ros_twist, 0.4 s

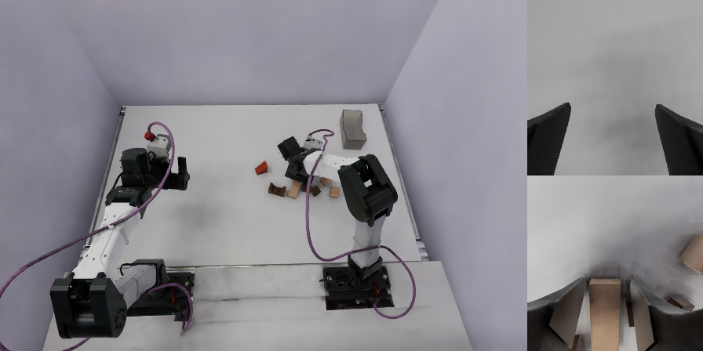R 373 -169 18, 49 -27 -83, -44 -90 3, 47. L 310 263 168, 78 -25 -57, -25 -96 8, 91. Camera -166 18 952, 51 -4 -86, -4 -100 3

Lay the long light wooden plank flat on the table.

right_twist: {linear: {x: 0.000, y: 0.001, z: 0.001}, angular: {x: 0.00, y: 0.01, z: 0.00}}
right_gripper: {position: 0.017}
left_twist: {linear: {x: 0.000, y: 0.000, z: 0.000}, angular: {x: 0.00, y: 0.00, z: 0.00}}
left_gripper: {position: 0.091}
